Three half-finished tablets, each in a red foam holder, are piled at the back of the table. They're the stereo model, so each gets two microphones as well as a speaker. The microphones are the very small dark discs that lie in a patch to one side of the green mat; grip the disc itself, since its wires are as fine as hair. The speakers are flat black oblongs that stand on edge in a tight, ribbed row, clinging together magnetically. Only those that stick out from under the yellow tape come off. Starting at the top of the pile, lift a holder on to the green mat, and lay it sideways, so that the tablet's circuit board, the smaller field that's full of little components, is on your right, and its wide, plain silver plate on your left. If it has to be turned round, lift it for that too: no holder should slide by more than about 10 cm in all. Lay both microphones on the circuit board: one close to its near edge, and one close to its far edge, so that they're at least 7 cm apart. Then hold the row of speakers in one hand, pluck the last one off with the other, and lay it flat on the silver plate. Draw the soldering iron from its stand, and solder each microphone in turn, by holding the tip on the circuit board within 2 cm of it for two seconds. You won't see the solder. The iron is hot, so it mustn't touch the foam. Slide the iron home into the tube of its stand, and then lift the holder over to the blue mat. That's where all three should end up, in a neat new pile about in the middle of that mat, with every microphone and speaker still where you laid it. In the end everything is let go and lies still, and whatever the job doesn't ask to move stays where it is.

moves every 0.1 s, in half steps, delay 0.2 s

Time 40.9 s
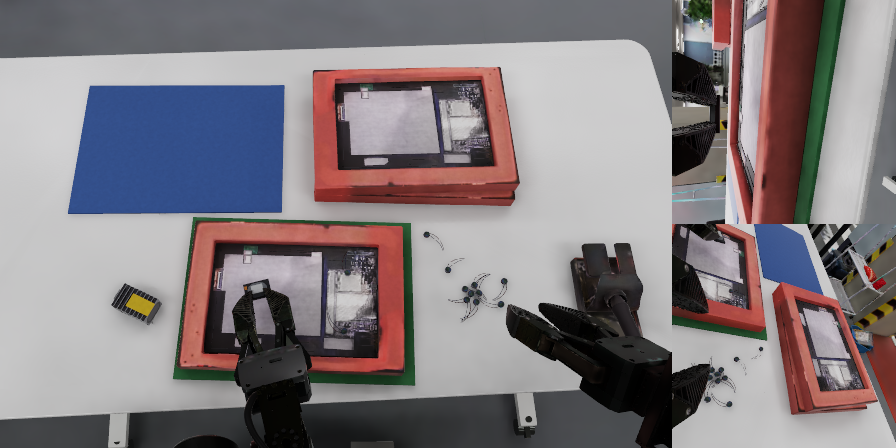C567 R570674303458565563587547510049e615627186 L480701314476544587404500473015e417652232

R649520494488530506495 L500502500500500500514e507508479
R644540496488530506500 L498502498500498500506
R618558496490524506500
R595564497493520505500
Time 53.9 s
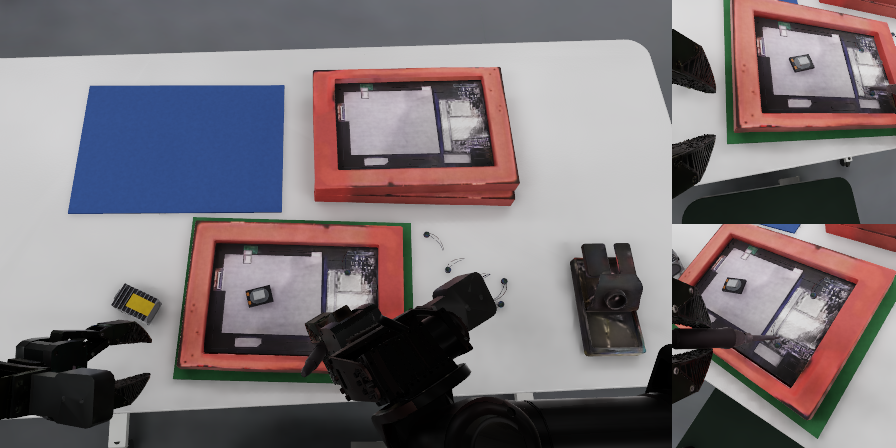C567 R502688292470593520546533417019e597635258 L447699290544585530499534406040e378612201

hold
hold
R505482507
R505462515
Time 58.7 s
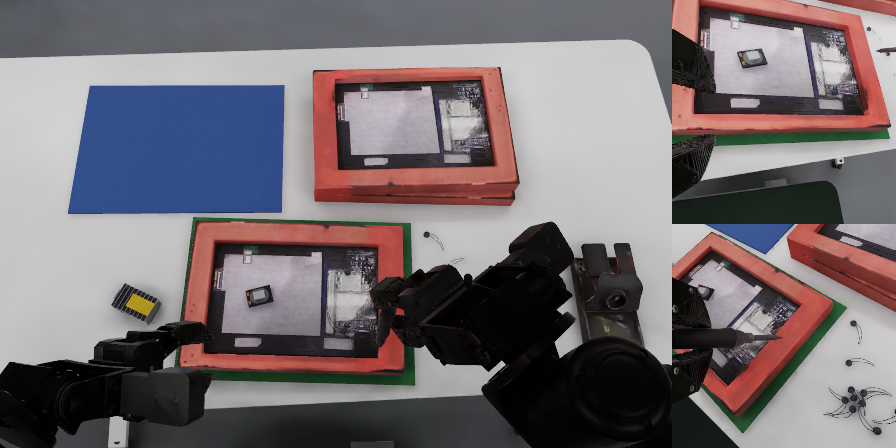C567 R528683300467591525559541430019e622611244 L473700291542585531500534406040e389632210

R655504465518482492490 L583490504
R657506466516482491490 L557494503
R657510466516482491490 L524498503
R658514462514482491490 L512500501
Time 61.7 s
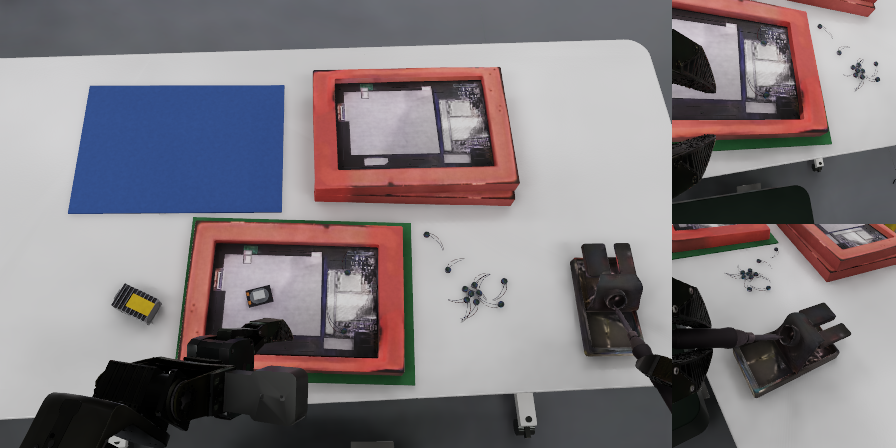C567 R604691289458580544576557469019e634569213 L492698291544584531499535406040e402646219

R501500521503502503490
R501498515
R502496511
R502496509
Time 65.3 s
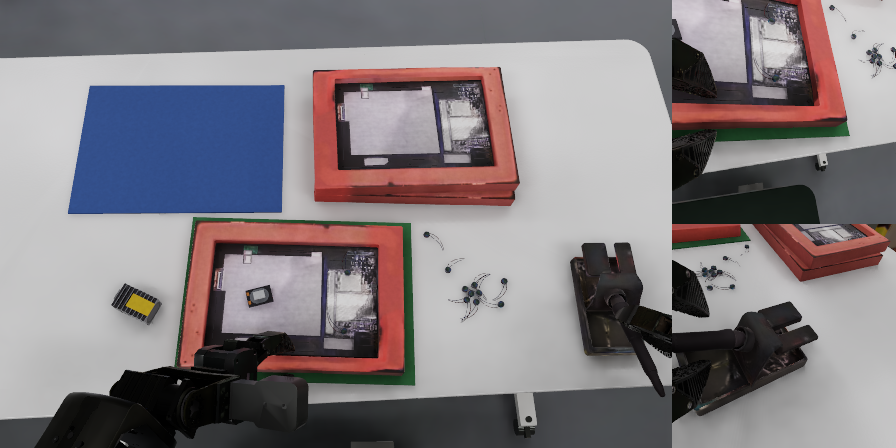C567 R604698304458578547575559471042e635582220 L492709291544584531500535406022e403646215

R501502496 L498500500500500500479
L500500502500500500479
L500502502
L498500500
L498500500
hold
R516488512 L497478503
R533474526 L497454505
R512450558512482490500 L480422534
R474438578522464484500 L464404562
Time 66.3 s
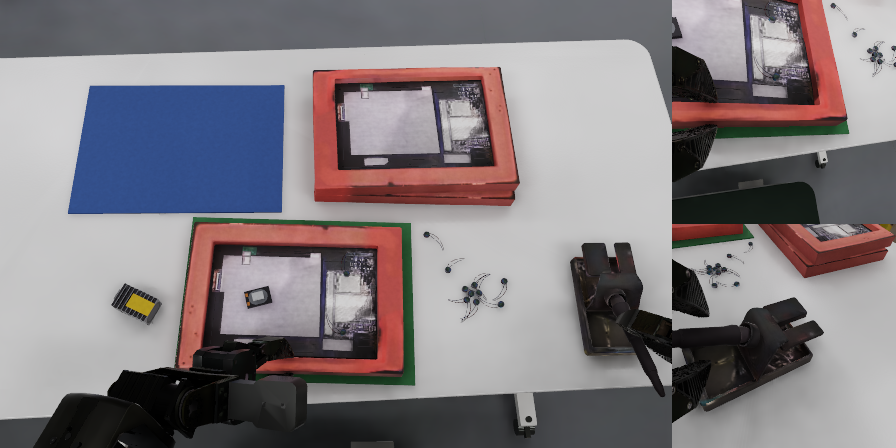C567 R607697305458579545577557471042e635583221 L491705290544585529499532405022e402645218

R435446582527450479500 L437418599506496501490
R419458578530446478500 L426442612506496499490
R406472573530444478500 L416462620506496501490
R406482573528444478500 L411470622504496501490
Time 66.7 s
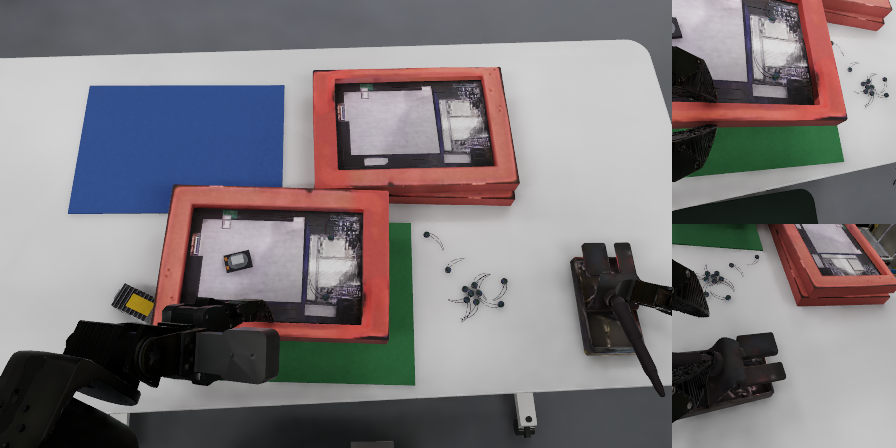C567 R599690316456579542588547503042e635587225 L482693304545585529500533406022e399642224

R404488573528444478505 L414476620
R403490575530444478505 L411480622504494501490
R404494573530442478506 L412488620504494501490e509490551
R402496570527442479500 L416492618
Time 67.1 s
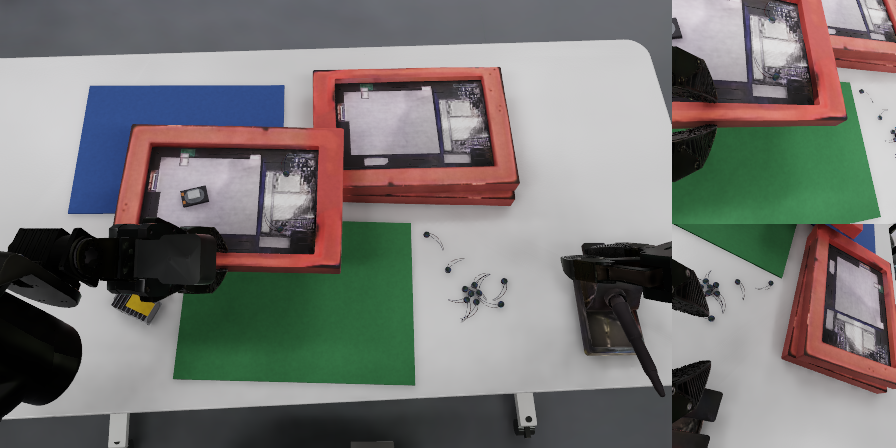C567 R582691328455581538585526546045e631597234 L465690326544585530501533406022e397638232

R405500567527444479500 L424516610
R406508561526446477500 L427536607
R407508559526444475500 L451562573
R404506561526444475500e444540567 L471572547500496500490
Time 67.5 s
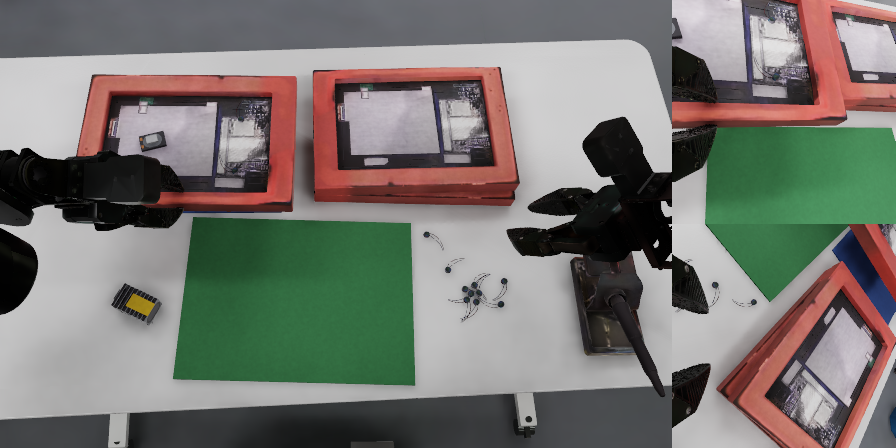C567 R565692340454582535562501579048e624607247 L449695347543584532502534406022e400636242

R407506559524444477500e440536565 L491560521
R405504557524444477500 L500542510
R418502553523450479505 L502518509
R428500547521456480505 L503510505
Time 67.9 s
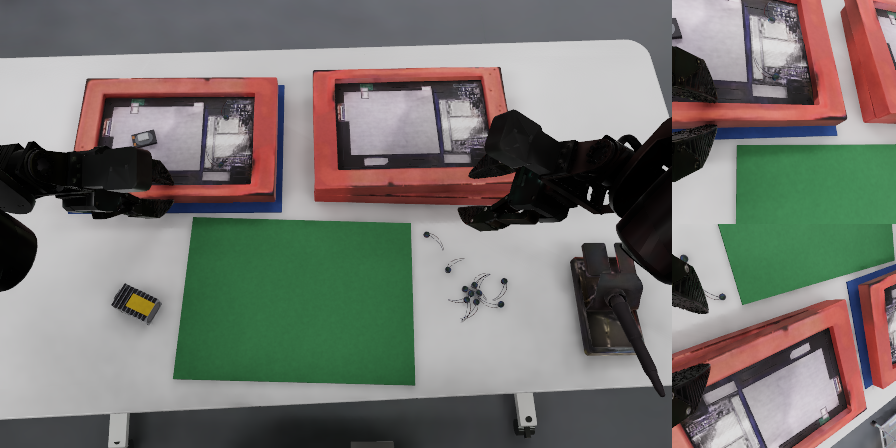C567 R548694352456584531523477595048e614613259 L445707353543585532504534406022e404636248

R451500536514470485505 L503502507
R464498525508478492500 L503504505
R485498513505490495500 L503500505502500500519
R496498507 L503498503502500500519
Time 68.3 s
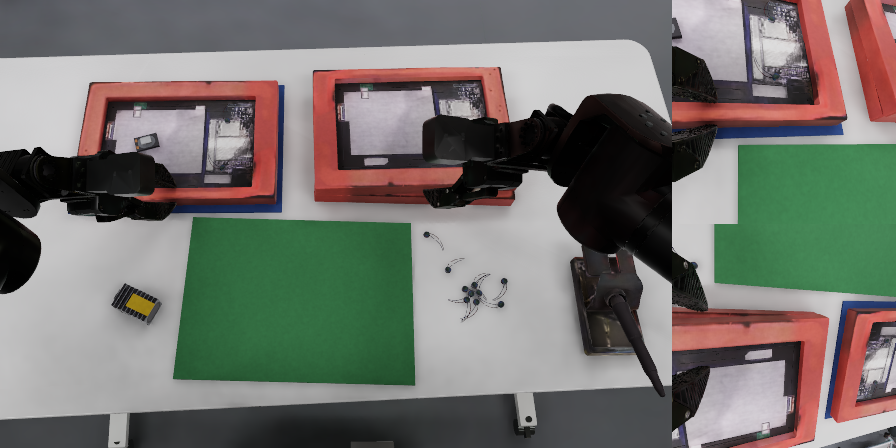C567 R536694359457585530497466594054e606614267 L445710353543585532504534406022e405637248

R498498502 L503498503502500500517
R499496504 L502500500500500500508
R500496502
hold
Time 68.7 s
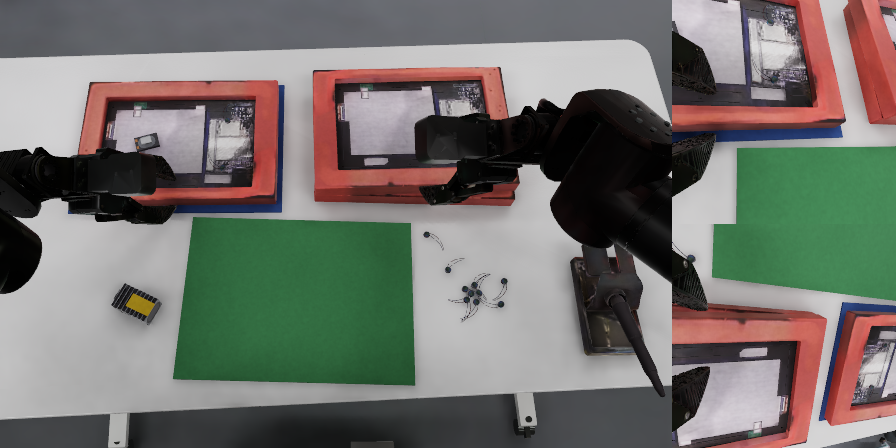C567 R536694359458586530496465594054e604614268 L445709354543584533504535406039e406637249

hold
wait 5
R498522502 L500474498
R498542502 L498448498
R497556497 L473456457490518500500
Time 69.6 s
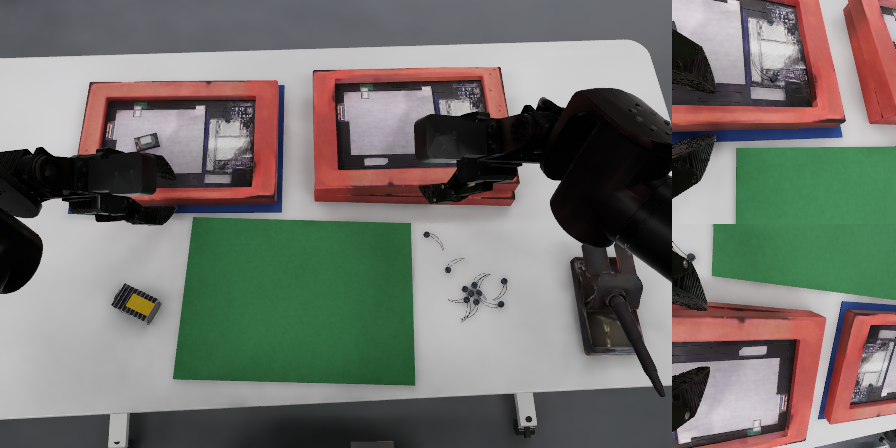C567 R536696360458585531496465593054e603615269 L445706353542585532504534406040e404635248

R497556495 L444484412477534503500
R498538498 L416510391470538506509
R499524496 L419518385468540505509
R498510500500500502460 L426520393470536506510
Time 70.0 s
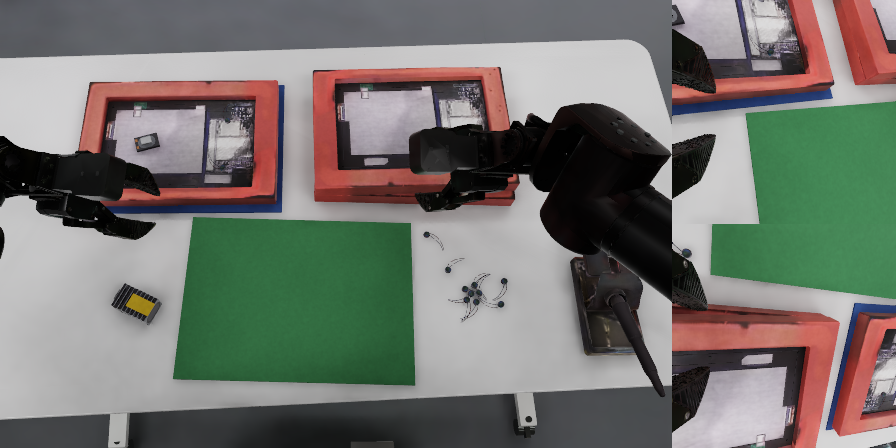C567 R536704360458586530496465594054e601618269 L438703338546588511483521404042e399632247

R498506498498498502460 L435516407474532504506
R498504498498500500460 L453512436483522502505
R498502500500500500466 L468508458487512501500
R498502500500500500466 L486502480494506501500
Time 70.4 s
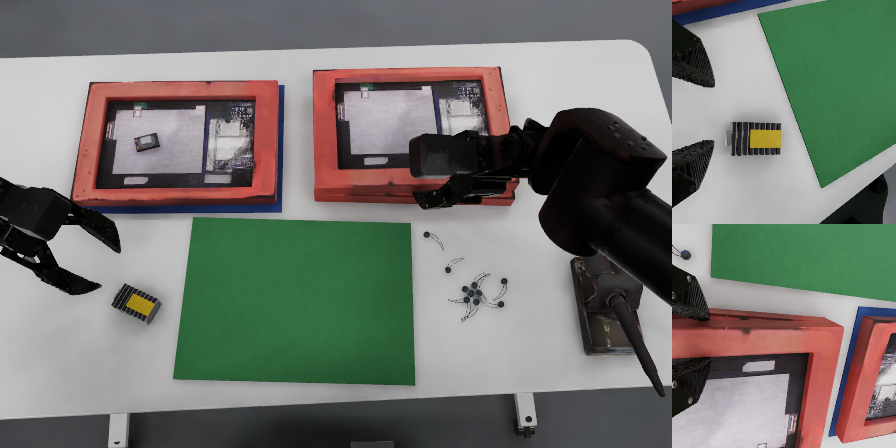C567 R536705360458586529496466594035e600618269 L425707319543589484461503408052e397628249

R498502500500500500466 L495500497
hold
hold
hold
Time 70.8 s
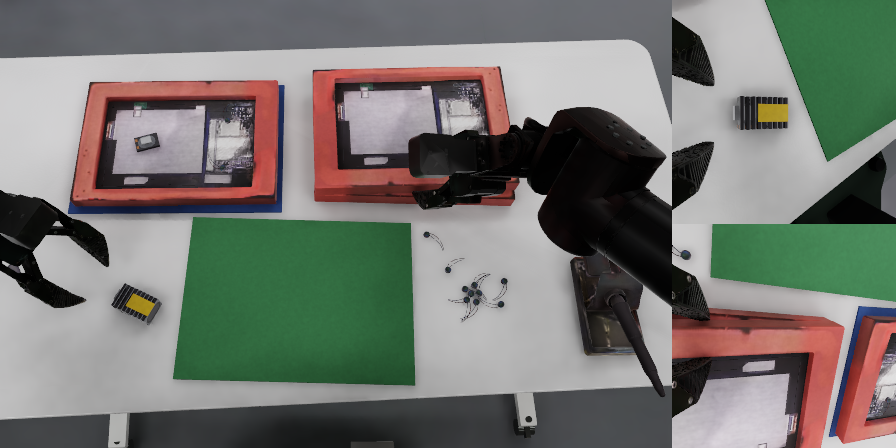C567 R536705360458586530496466594036e601618269 L423707316542589481459500409053e397628250

hold
R494482492
R489460483
R461464444
R437476414503502503490
R417482385
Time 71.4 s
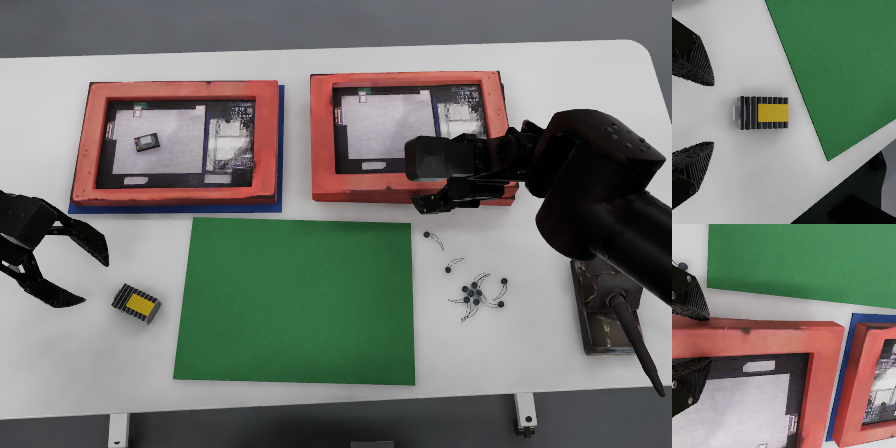C567 R532701352460586530497466594035e604618267 L423707316542589481458500409053e397628250

R415480378500500502490
R418472383e501530476
R416470381502500502490e490540479
R411466384
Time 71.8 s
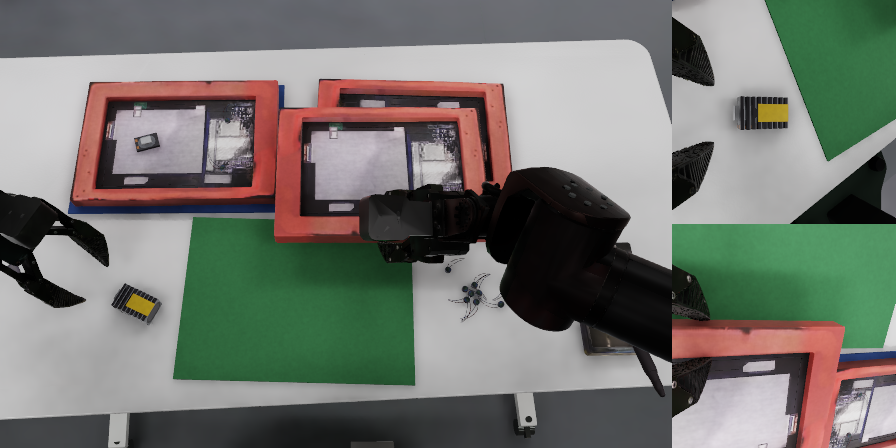C567 R517700328461587530499467594035e605622262 L423707316542588481458500409053e397628250

R410466388503502505490
R408478387
R407490385501500504490
R424526407
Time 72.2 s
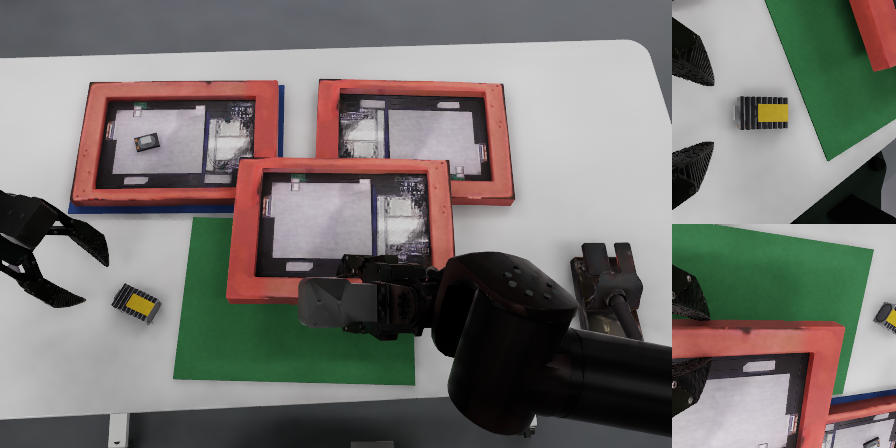C567 R504696308461587531501466594035e600630260 L423707316542588481458500409053e397628250

R441560423
R474564459
R488552481500502502490
R496528501
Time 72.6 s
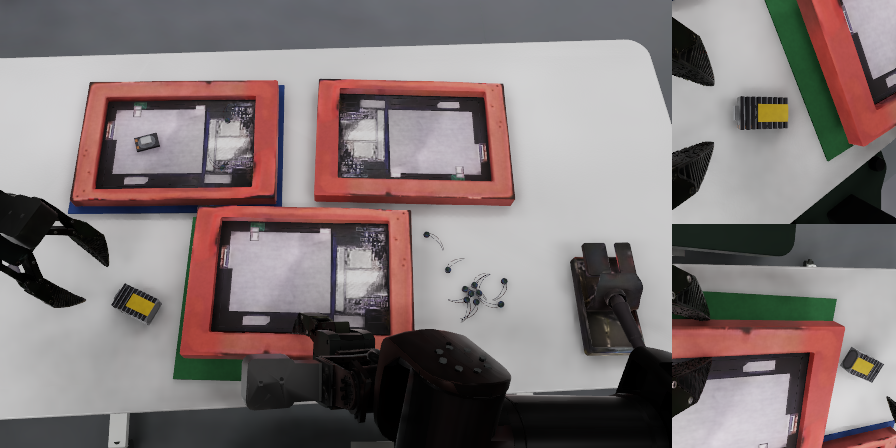C567 R493707292460586531501466594035e591640256 L423707316542588481458500409053e397628250

R500514502
R497504505
R498504508
R499502506502500500520
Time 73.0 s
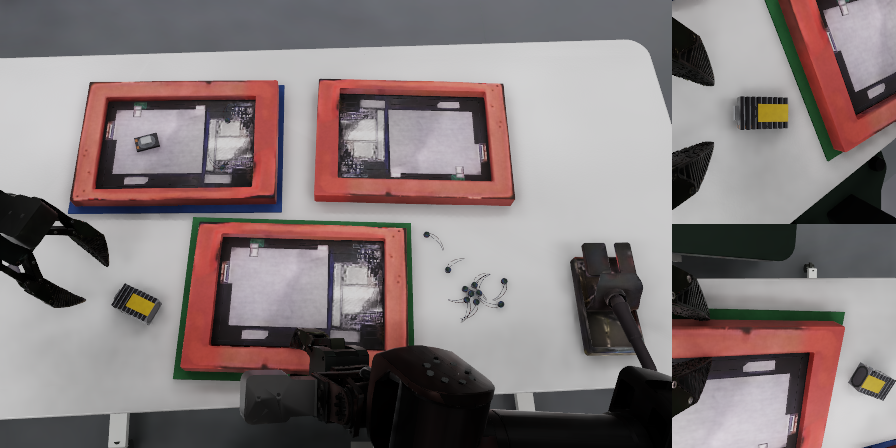C567 R493710292460586532502466594035e591642253 L423707316542588481458500409053e397628250

R499500504500500500520
R499500504500500500518
R500500502500500500508
hold
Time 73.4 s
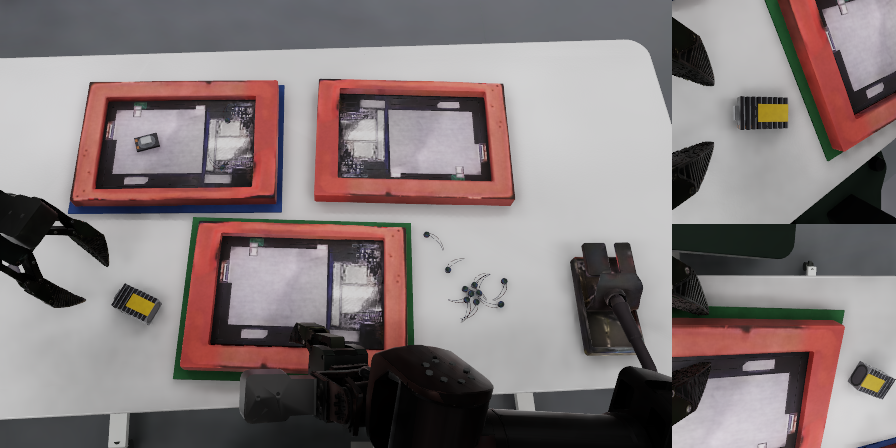C567 R492710292460586532502466594053e591642253 L423707316542588481458500409053e397628250

hold
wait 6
R502474500
R502448500
R534448540496492491495
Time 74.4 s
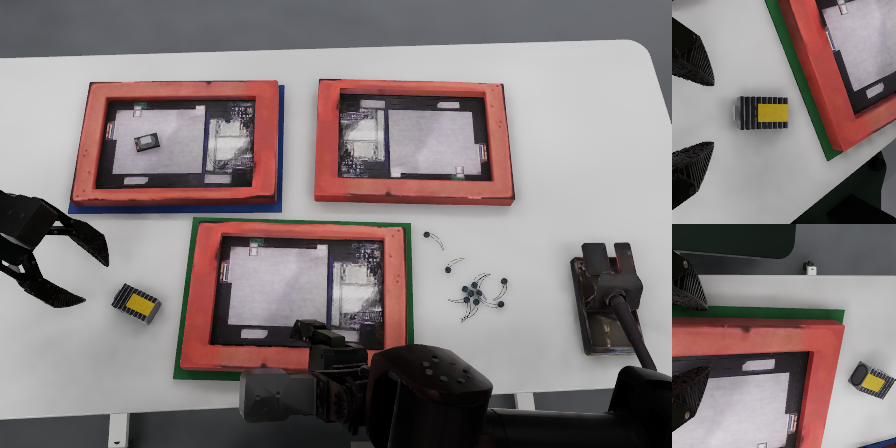C567 R493708292460586531501467594054e592639257 L423707316542588481458500409053e397628250

R566460578494484482495
R601470617496480472489
R608480612492476470491
R614478620492478470487
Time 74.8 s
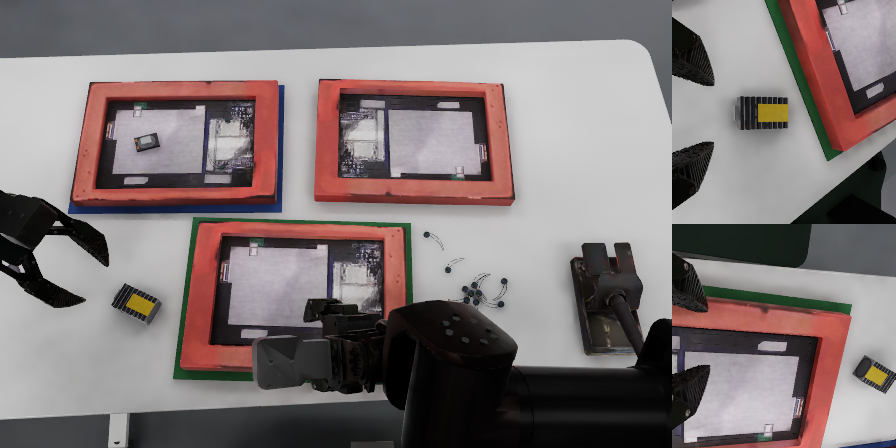C567 R504702304468593519484475596047e596625266 L423707316542588481458500409053e397628250

R617478618492480470491
R615486618492480470487
R612496613492478470491
R598514600492480472489
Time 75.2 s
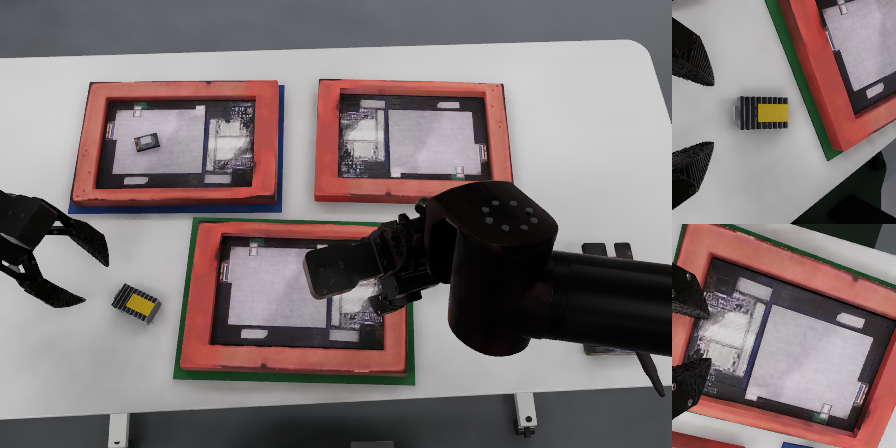C567 R523699322482598508466486593035e599609275 L423707316542588481458500409053e397628250

R585524587493484476493
R559528556495490485493e470508514
R541524536496494489500e478514507
R514516511497498495500
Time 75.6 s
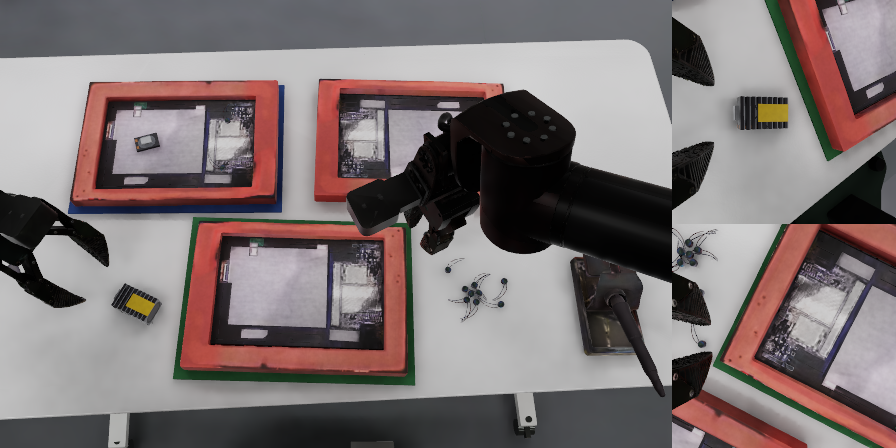C567 R539702339498600502453497588025e594604280 L423707316542588481458500409053e397628250

R500502508
R496498501
hold
hold
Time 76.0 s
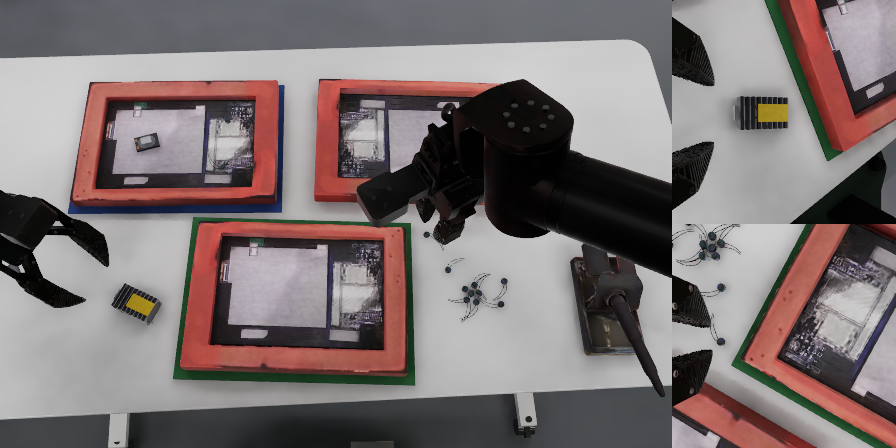C567 R541704340500600501452500588022e592605280 L423707316542588481458500409053e397628250

hold
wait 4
R500518502
R497538503
R496546499
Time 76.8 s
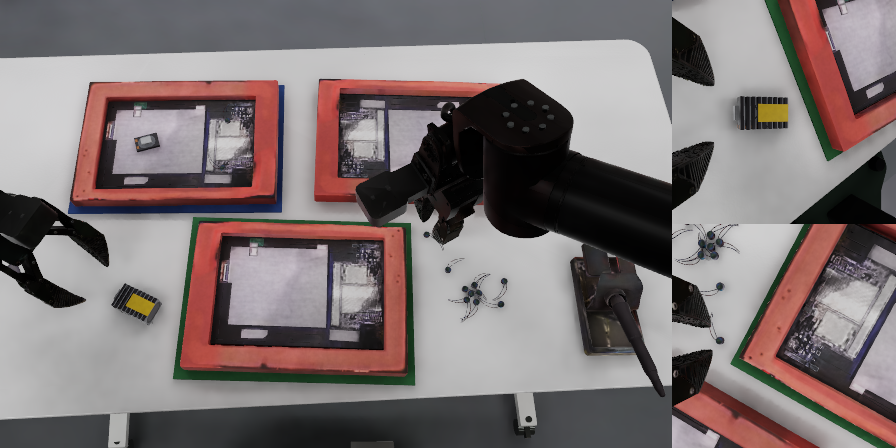C567 R541706341500600501453499588022e591606280 L423707316542588481458500409053e397628250

R498546498
R501534496
R503524495
R503512495498498500478
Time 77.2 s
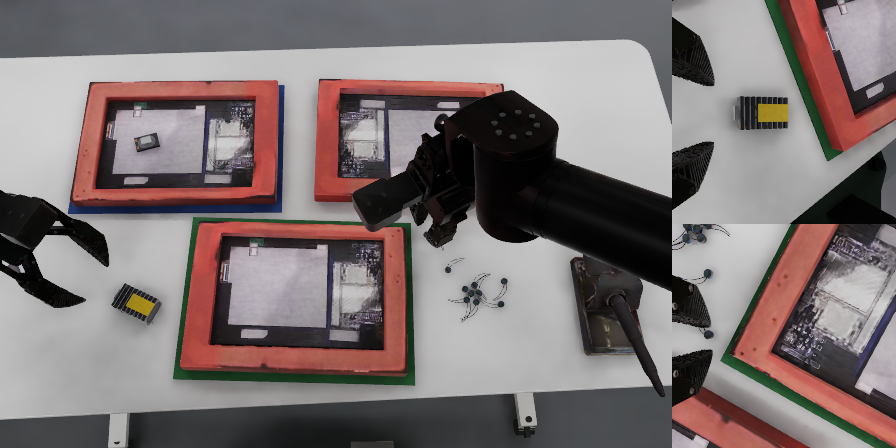C567 R540712342499600501453498588022e589609281 L423707316542588481458500409053e397628250

R505508495498498500478
R505506495498498498485
R505506495498500498493
R505506495500500498493
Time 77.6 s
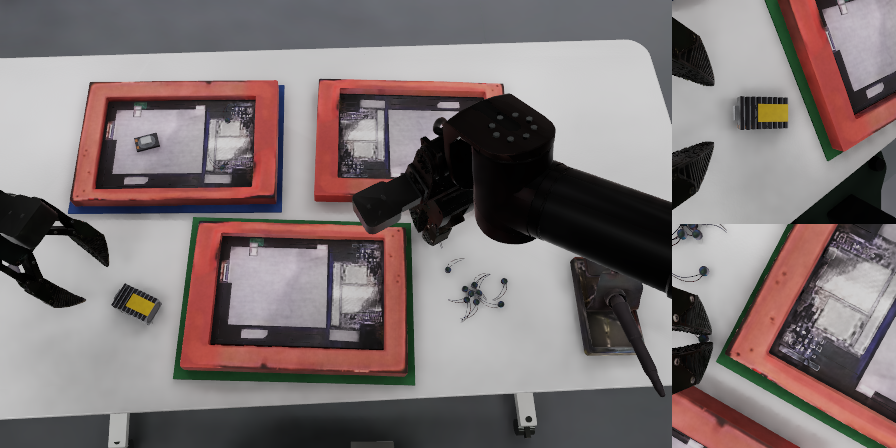C567 R540713342499600501452499588008e588610281 L423707316542588481458500409053e397628250

R507506495500500500493
R505504497
R505504497
R505504497
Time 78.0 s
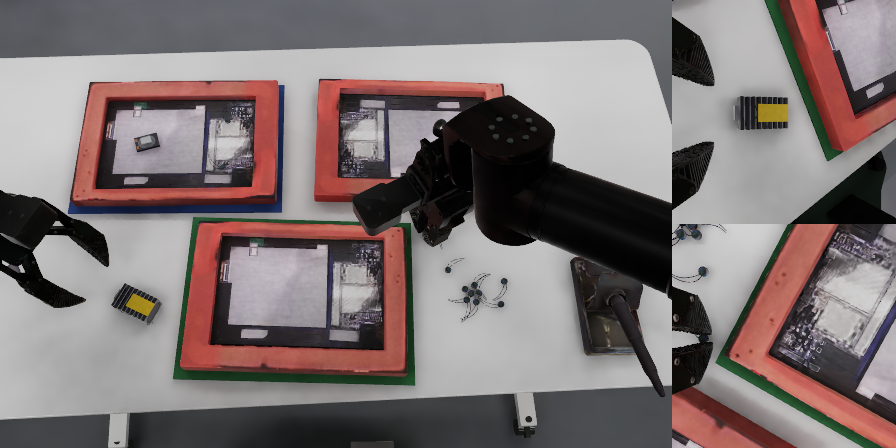C567 R540713341499600501452498588008e589609280 L423707316542588481458500409053e397628250

R505504497
R505504497
R505504497
R505504497
R505504497
R499478494
R496452489
R459440454500498500493
R428444420
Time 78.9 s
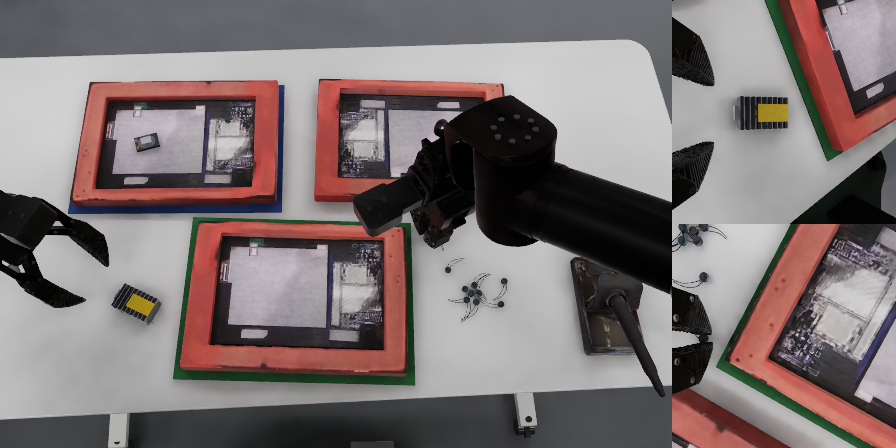C567 R540710339500600500452500588008e590608280 L423707316542588481458500409053e397628250

R399462391502492502493
R400474387502492500493
R406492391500494500493e469532503
R413506394498494502493e461542501
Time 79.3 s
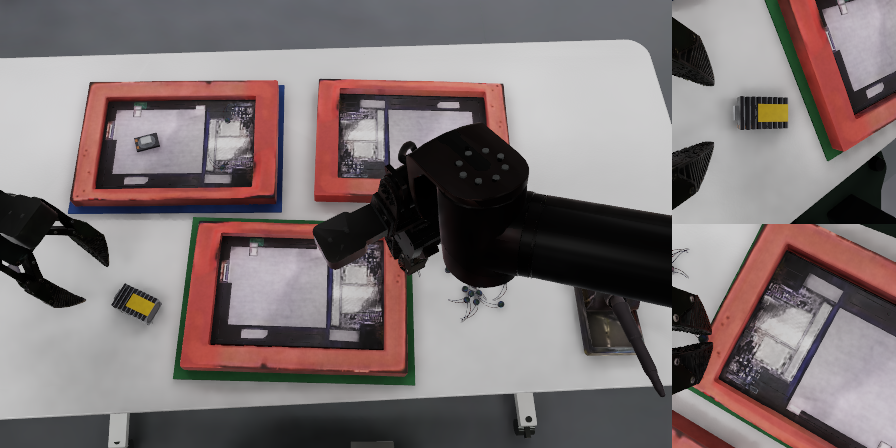C567 R525701322500600501452499588008e590607280 L423707316542588481458500409053e397628250

R433512423
R451506454
R477502483
R489500493
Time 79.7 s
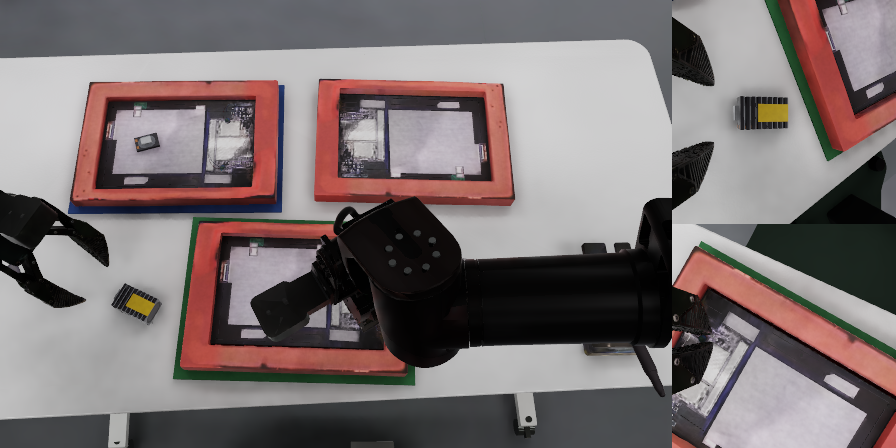C567 R512704306500600500450500586008e584612281 L423707316542588481458500409053e397628250

hold
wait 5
R498512498
R499526496
R501524496
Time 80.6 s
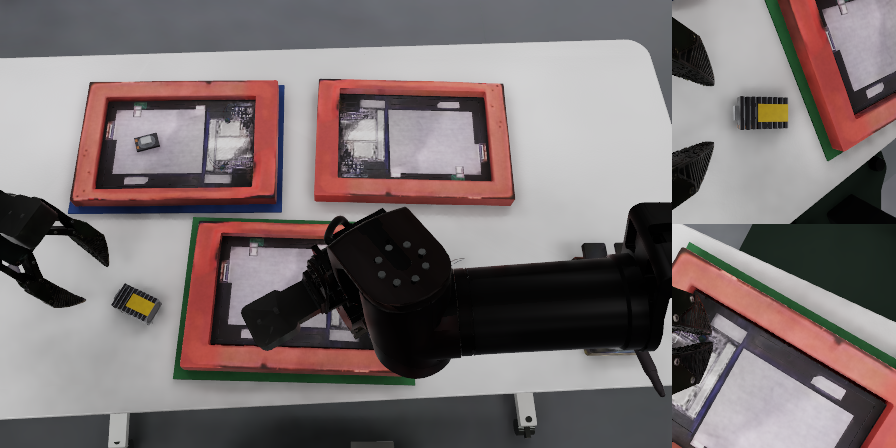C567 R511704305500600501449499586008e583613281 L423707316542588481458500409053e397628250

R501518496
R501514496
R501514496
R501508496500498498515
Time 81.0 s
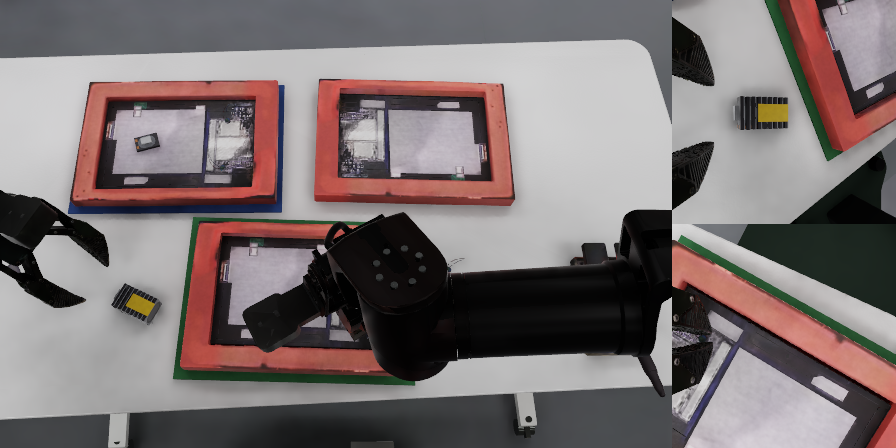C567 R511708305499600501450499587008e583615280 L423707316542588481458500409053e397628250

R503504497500498498515
R501504496498498500513
R502502498498498500506
hold
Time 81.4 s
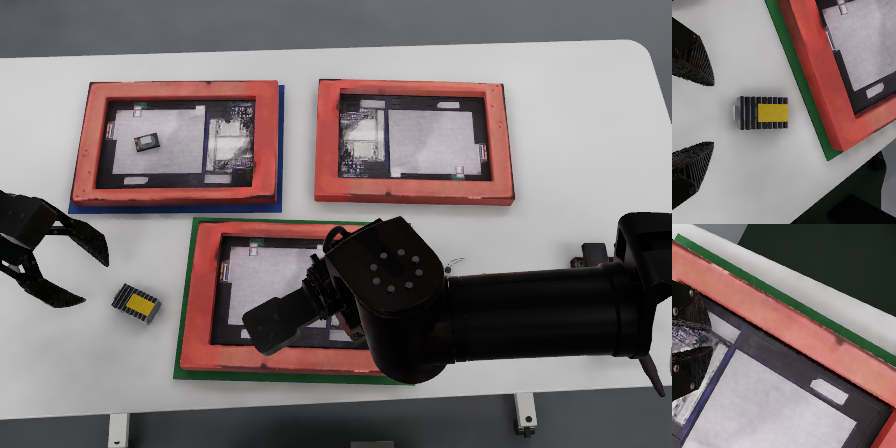C567 R511708305499600501449499586020e583616280 L423707316542588481458500409053e397628250

hold
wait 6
R502476500
R503450503
R545458535502502500500
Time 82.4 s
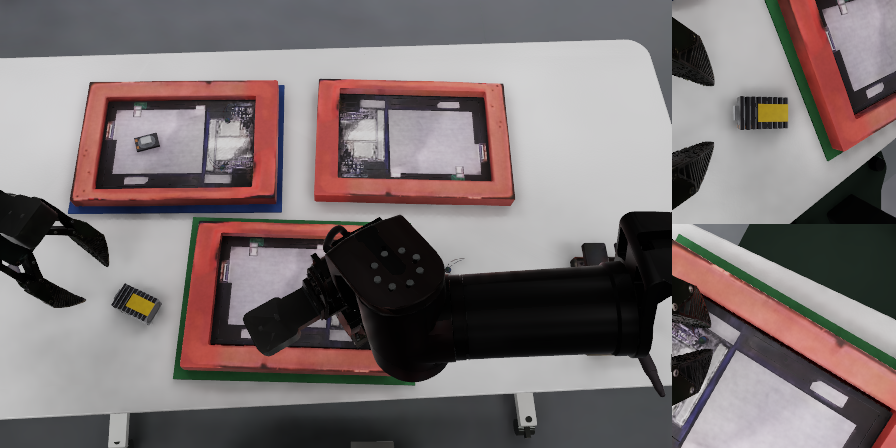C567 R512706304500600499448501586021e586613280 L423707316542588481458500409053e397628250

R586478562
R619494580504508501500
R620498584504508501500
R612500578502508500500
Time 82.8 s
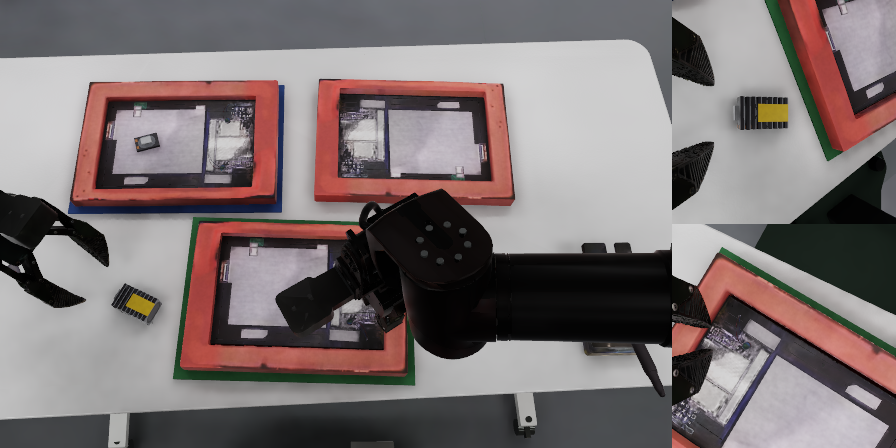C567 R526703312500600499448501586021e593609278 L423707316542588481458500409053e397628250

R601500572503508503500e546494469
R568498552503506503500e532500476
R546500533
R515496516
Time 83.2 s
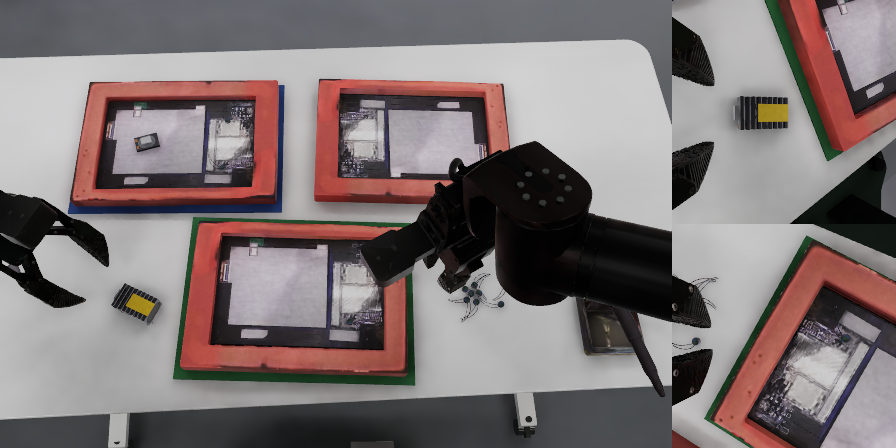C567 R547705325500600500452500588021e604606273 L423707316542588481458500409053e397628250

R504494511
R494494507
R494494507
R494494507
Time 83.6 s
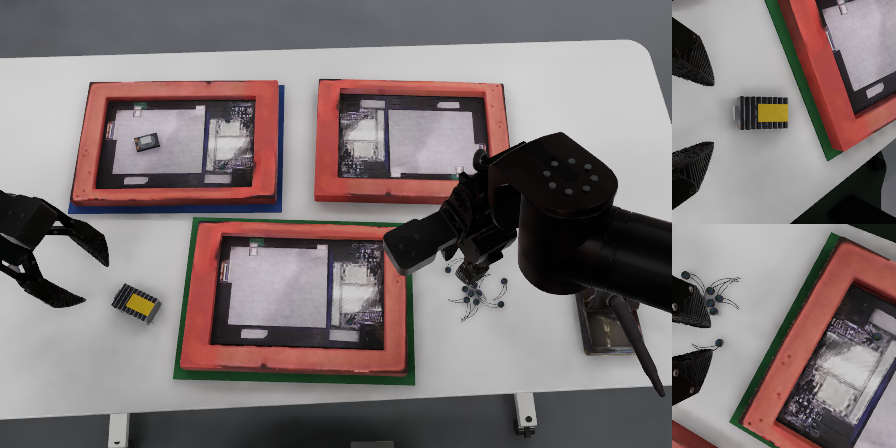C567 R549705326500600500452500588021e605606272 L423707316542588481458500409053e397628250

R494494507
R495496505
R498498502
hold
hold
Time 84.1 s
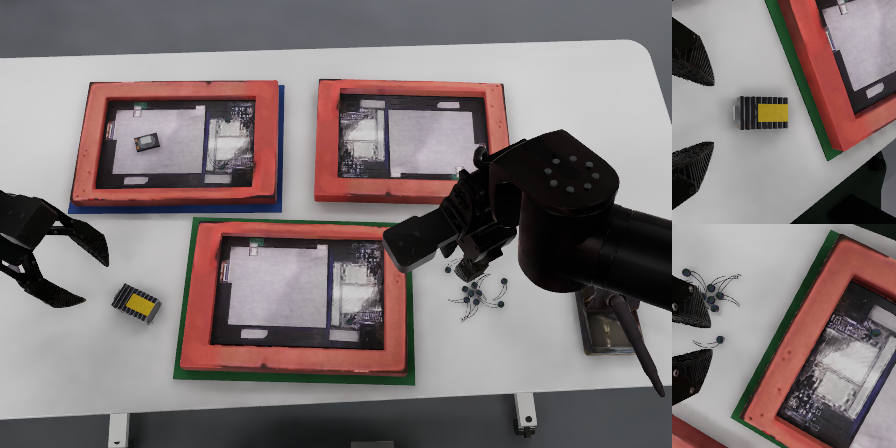C567 R548704327500600501452499588021e605607272 L423707316542588481458500409053e397628250

hold
R498518502
R498538502
R500546498
R503546495
R504536493
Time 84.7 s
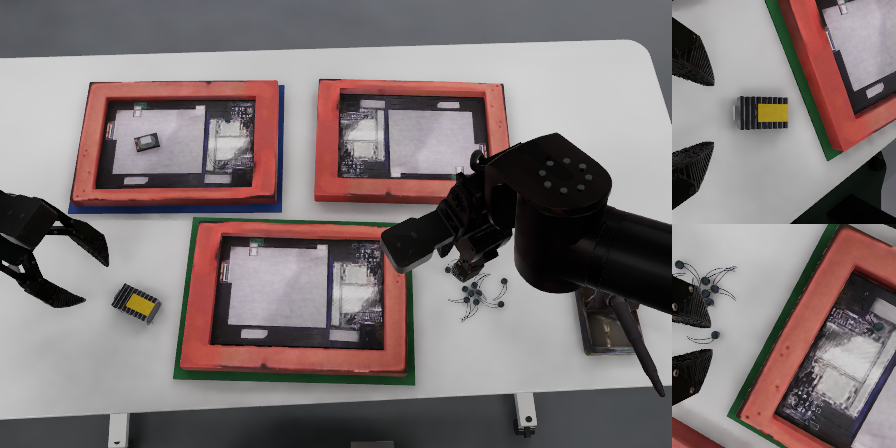C567 R547710328498600502453498588021e603609272 L423707316542588481458500409053e397628250

R504526491
R504514493498498498479
R506508493498498498479
R506508493498498498485
